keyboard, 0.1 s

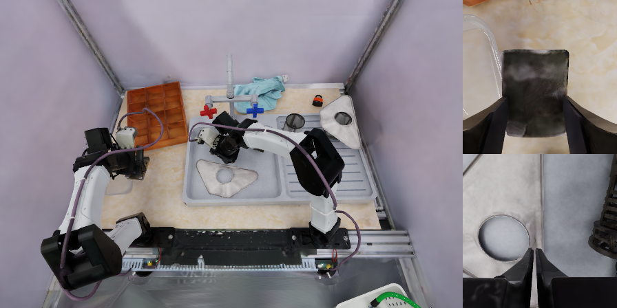R -49 789 412, -45 89 11, 28 3 96, 5. L -377 737 363, 6 84 55, 99 0 -11, 56. Camera 855, -3 87 49, 100 3 0

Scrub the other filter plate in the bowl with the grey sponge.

L> a27 f1 w4 q4 x10
